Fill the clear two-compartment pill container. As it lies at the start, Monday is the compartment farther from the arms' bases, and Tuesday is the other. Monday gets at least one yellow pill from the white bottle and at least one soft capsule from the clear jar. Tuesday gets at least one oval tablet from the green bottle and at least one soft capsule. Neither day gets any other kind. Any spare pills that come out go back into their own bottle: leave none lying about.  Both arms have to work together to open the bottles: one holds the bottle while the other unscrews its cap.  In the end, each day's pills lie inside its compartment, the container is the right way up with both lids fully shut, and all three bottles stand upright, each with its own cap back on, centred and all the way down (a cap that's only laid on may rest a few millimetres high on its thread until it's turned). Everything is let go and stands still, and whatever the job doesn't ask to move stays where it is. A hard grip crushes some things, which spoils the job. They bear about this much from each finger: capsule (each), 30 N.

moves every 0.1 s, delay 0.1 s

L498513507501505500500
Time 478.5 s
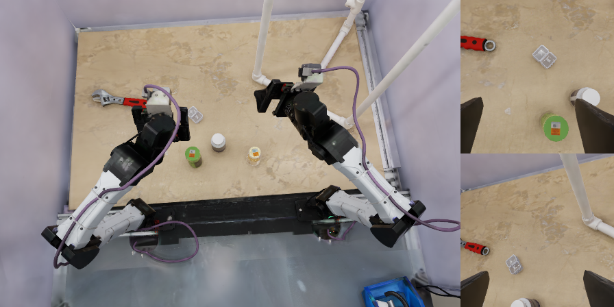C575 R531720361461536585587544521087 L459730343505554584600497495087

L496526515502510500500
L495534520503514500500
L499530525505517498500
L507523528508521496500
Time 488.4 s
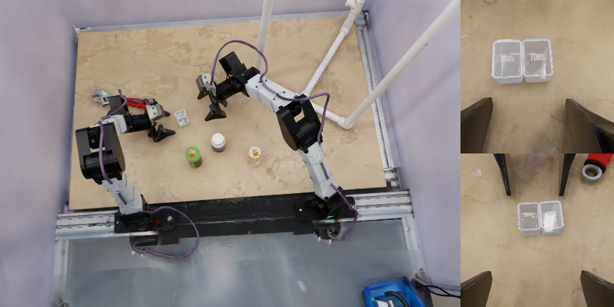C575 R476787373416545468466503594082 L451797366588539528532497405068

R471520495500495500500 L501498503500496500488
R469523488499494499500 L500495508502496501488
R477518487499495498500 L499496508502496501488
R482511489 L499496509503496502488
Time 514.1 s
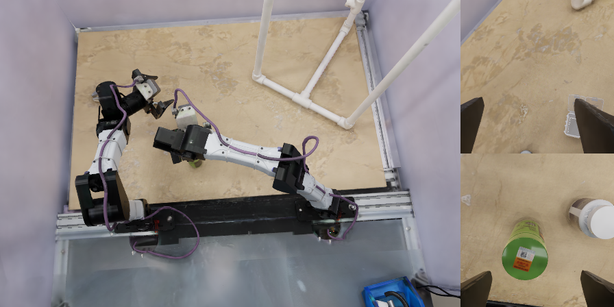C575 R474768332489590543597500526082 L451755379574525562558523422086

R498491502504500501500
R498493502
R499494501
hold
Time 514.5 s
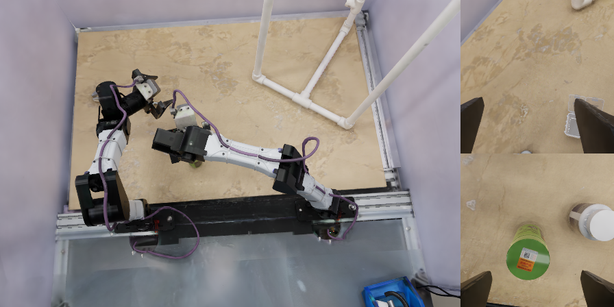C575 R473766332488588547597500526082 L451755380574524562558523422086

R502502499
R501502499
R501502499
R501501499
R501501499
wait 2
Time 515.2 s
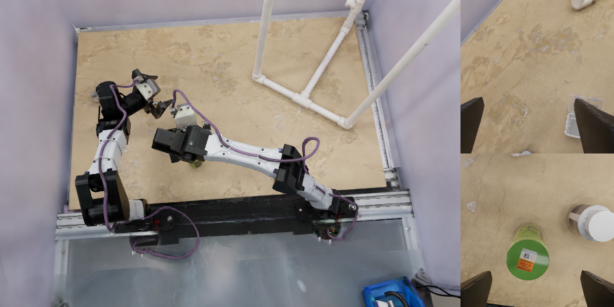C575 R474766332488588547597500526082 L451755380574524562558523422086

hold
R496508499
R493515498
R493515498
R492520498
R491523499
R492522500
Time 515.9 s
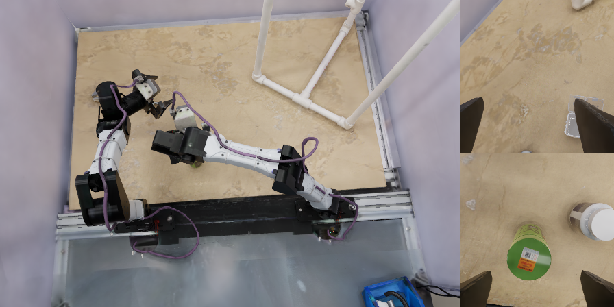C575 R473768332489588546597499526082 L451755380574525562558523422086

R492521501
R492519501
R493518501
R494517501
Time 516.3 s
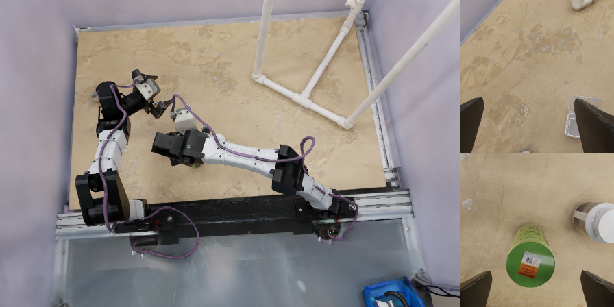C575 R473772331489588546597498526082 L451755380574525562558523422086

R494516501
R493515501
R493512501
R494510501
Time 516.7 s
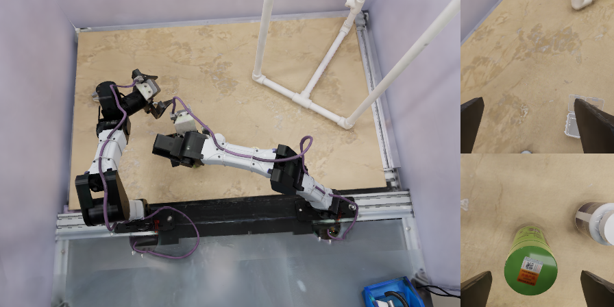C575 R473775331490588546597498526082 L451755380574525562558523422086

R494508501
R495507501
R496507501
R496507501
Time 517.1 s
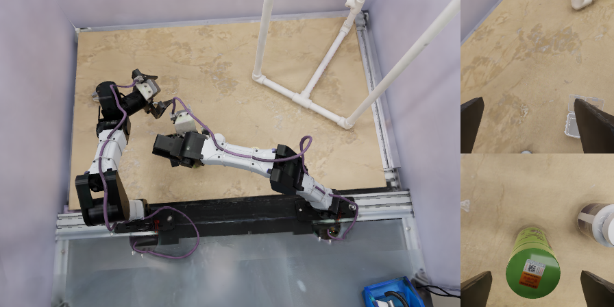C575 R472776332489588546597499526082 L451755380574525562558523422086

R497506501
R497504500
R498504500
R500503500
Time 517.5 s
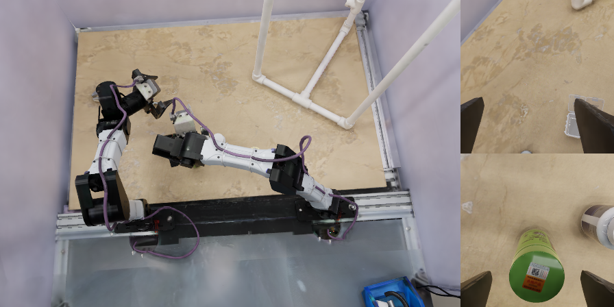C575 R471776332488588547597500526082 L451755380574525562558523422086

R500502500
hold
hold
hold
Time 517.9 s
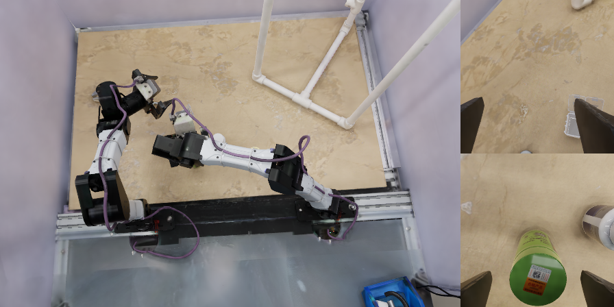C575 R471777332488588546597500526082 L451755380574525562558523422086

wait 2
R501499500500500500460
R501499499499500500460
R501499499500500500460
R501499500500500500460
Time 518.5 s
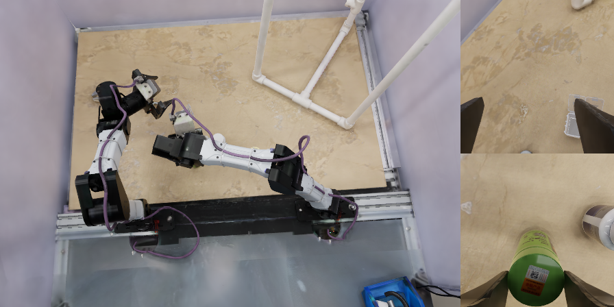C575 R471777332488588546597500526049 L451755380574525562558523422086

R501499500500500500460
R501499500500500500460
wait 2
R499484502499501501490
R497470504499501502490
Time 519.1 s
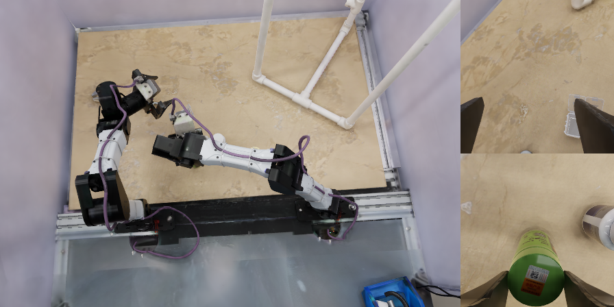C575 R471777332488588546597499526049 L451755380574525562558523422086

R497470504499501503490
R493469513498504507490
R494474520495507509490
R491474523495508510490
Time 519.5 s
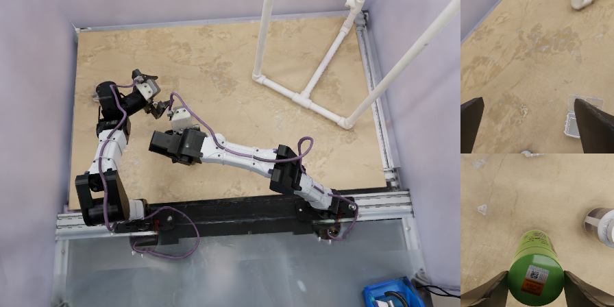C575 R469769333485587546597504525049 L451755380574525562558523422086

R497473531494510514490
R506476532493510515490
R507482523494508512490
R511473525495508517490
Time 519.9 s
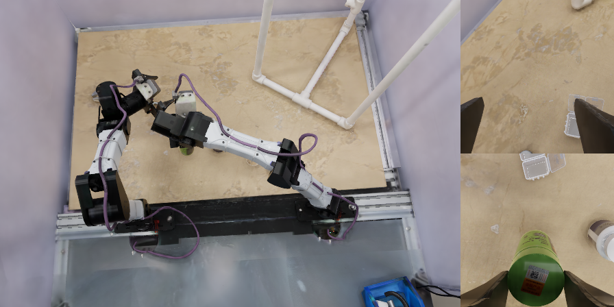C575 R470766343483589542598513513049 L451755380574525562558523422086

R512461526497508521490
R513459523498507522490
R512455529499509524490
R513458533499509525490
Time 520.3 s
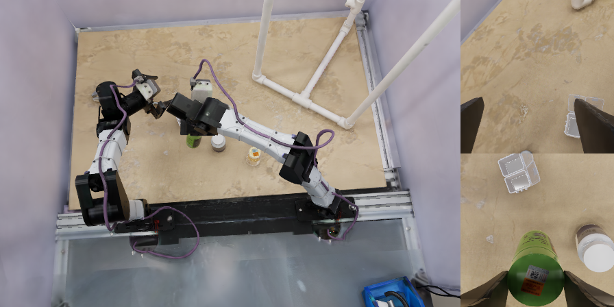C575 R476762349477589540597523505049 L451755380574525562558523422086

R510465529498508522490
R513466530498508523490
R513463530499508524490
R511465524499506522490
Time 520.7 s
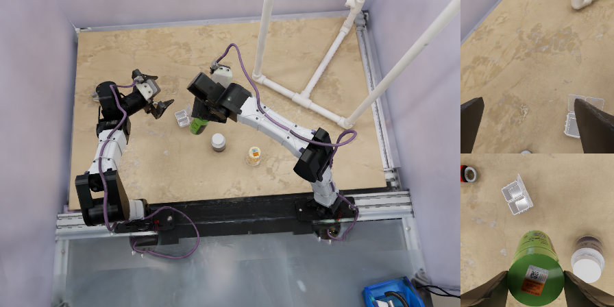C575 R483757358469587539593537493049 L451755380574525562558523422086

R517466523499508524490
R521470520499509526490
R516476512500506522490
R516478509501506523490 L511499489500505500500
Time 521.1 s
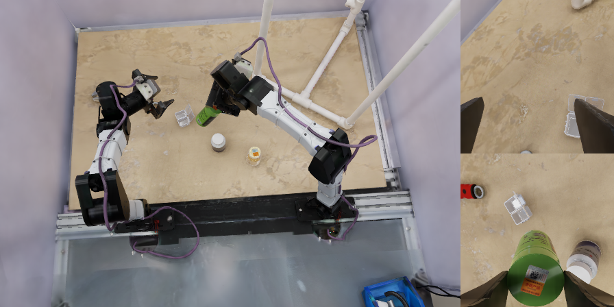C575 R493755364461584538586548481049 L451755380574525562558523422086

R514481506503506524490 L522499479500509500500
R515486501502505522490 L527498474500511499500
R507481505503504519490 L535493468501514500500
R495473510506502516490 L538490465502516500500
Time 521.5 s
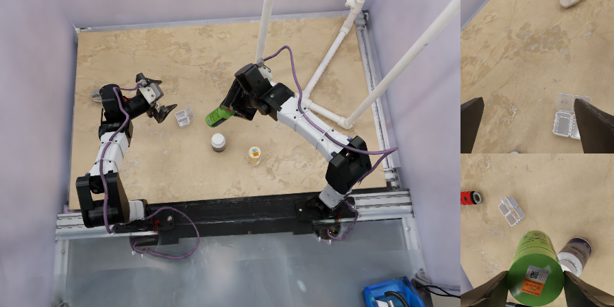C575 R503758363455581538577556471049 L455757376577526558555521419086

R488473509507499513490 L534491468502515500500
R490478506505499510490 L533494467501515500500
R492480504505499508490 L529496469501513500500
R493481503505499507490 L528496470500513500500
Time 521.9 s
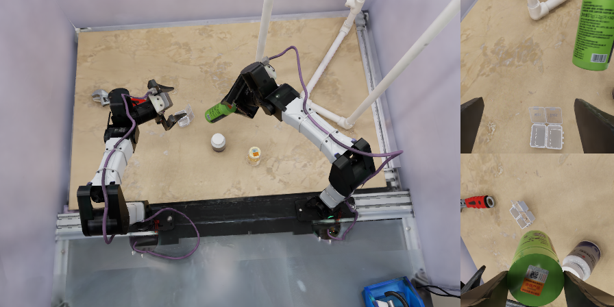C575 R502755365451577540573562471049 L465755367584525547543522412086

R494482503504499506490 L525495473501511499500
R496486503503499505490 L517495482501508499500
R498493502502499503490 L516497486501507499500
R498498501 L515496490501506500500
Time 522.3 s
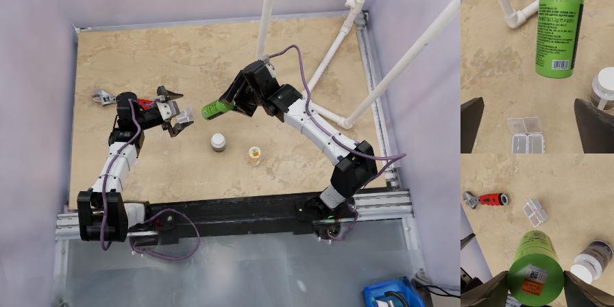C575 R501751366446573542570567474049 L470755362588525541537522410086

L517496491501506500500
L516496492501505500500
R502502500 L514497494501504500500
R502502500 L512497495
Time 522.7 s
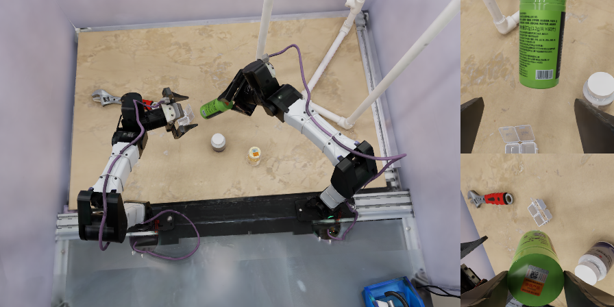C575 R500750366445572543569568475049 L475755360590525537532522408086

R502502500 L512497497
R501502500 L510498498
R501501500 L507498499
L503498500
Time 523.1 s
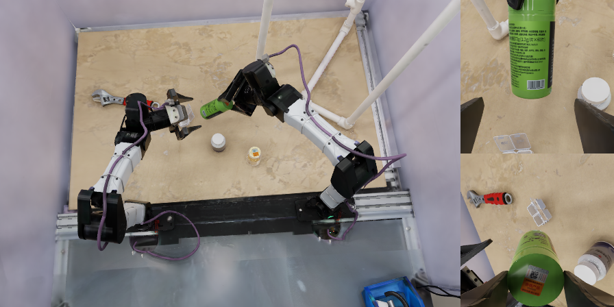C575 R500751366445572543569568475049 L478755359590525535529523407086

L502497501
L502497500
L502497500
L501497500
